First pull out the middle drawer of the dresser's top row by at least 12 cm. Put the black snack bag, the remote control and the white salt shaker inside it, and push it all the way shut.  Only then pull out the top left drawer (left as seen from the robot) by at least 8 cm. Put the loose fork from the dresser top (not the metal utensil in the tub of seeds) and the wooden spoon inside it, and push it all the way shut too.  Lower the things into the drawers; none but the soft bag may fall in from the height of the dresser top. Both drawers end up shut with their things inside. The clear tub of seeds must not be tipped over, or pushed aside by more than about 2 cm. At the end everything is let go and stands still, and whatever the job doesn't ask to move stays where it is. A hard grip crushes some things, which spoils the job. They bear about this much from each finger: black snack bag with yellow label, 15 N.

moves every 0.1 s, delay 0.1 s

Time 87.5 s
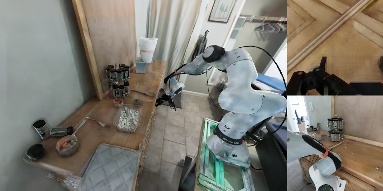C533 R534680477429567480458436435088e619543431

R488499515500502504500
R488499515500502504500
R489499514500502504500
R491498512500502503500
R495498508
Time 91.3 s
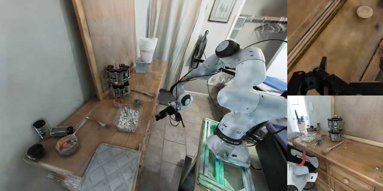C533 R530669416416541464481416449088e634538429

R497507442502498501500
R495509443503498501500
R492510444504499501500
R489513447505499500500
R486515448505498500500
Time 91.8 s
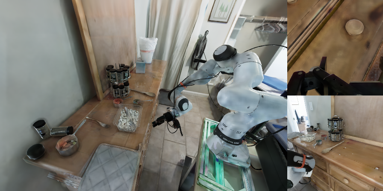C533 R522670401414537465484416448088e634547432

R485517454505498499500
R485519461505497498500
R487519468505497497500
R495516476504497497500
R498514479504497496500
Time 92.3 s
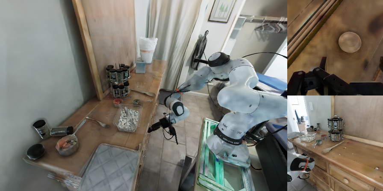C533 R512674391413535467486416447088e630558435

R501513481504497496500
R502512482504497496500
R504511481504496496500
R505510481504496496500
R505510481503496496500
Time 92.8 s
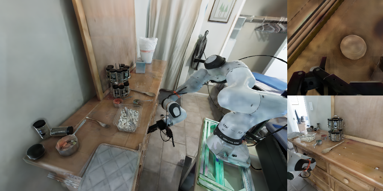C533 R508676389412535468486417446088e626562435

R506509481503496496500
R506509481503496496500
R508508482504496496500
R510507483504496496500
R510506485503496496500
